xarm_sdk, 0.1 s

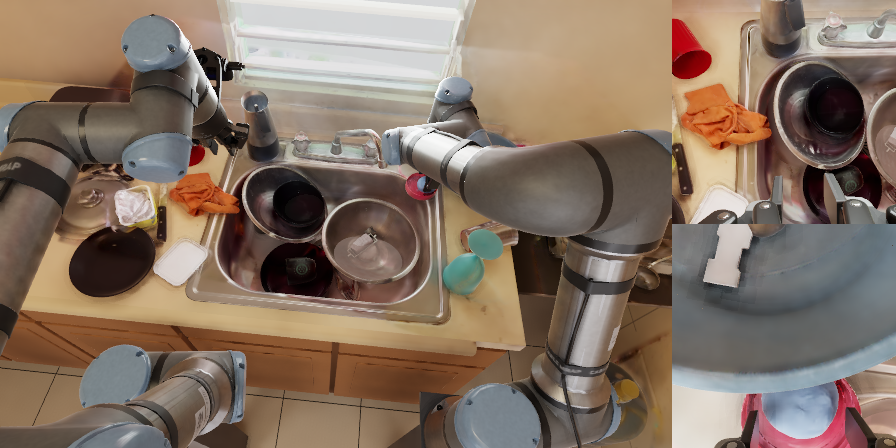R 637 -246 176, 1 0 -100, -99 -16 -1, 61. L 420 213 472, 34 0 -94, 1 -100 1, 31. Camera -125 -44 1070, 55 3 -83, 10 -100 3
right.set_servo_cartesian([637.4, -246.0, 176.1, -179.6, 0.1, -80.8])
right.set_gripper_position(594)
left.set_servo_cartesian([419.9, 212.6, 471.6, 179.6, -19.8, 0.9])
left.set_gripper_position(300)

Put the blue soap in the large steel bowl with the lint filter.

right.set_servo_cartesian([637.3, -246.1, 161.9, -179.7, 0.1, -81.0])
right.set_gripper_position(590)
left.set_servo_cartesian([419.9, 212.6, 471.5, 179.6, -19.8, 0.9])
left.set_gripper_position(301)
